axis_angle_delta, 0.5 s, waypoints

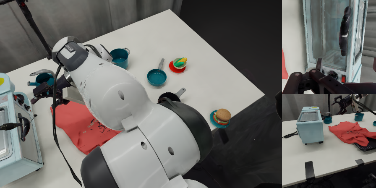R 717 88 226, 21 86 -47, 11 45 88, 88. Camera 209 11 871, 38 -34 -86, -66 -75 0

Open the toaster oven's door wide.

position: -0.9 4.6 -1.9; rotation: -0.11 0.35 -0.93 0.5; gripper: 5.8
